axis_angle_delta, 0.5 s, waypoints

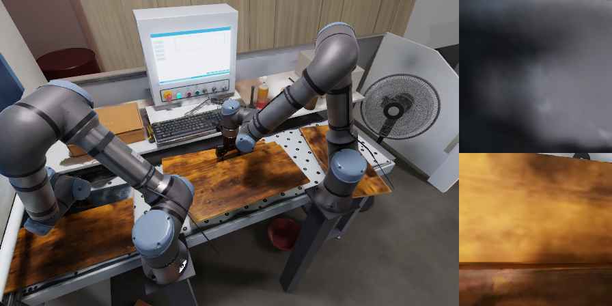R 396 -49 115, 0 0 -100, 1 -100 1, 88. L 437 691 6, 14 -1 -99, -1 -100 1, 88. Camera -390 272 978, 67 -27 -70, -37 -93 0

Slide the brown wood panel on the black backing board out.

right position: -0.2 0.5 4.9; rotation: 0.96 0.22 -0.19 0.1
left position: -8.9 1.5 0.8; rotation: 0.02 0.94 0.33 8.1
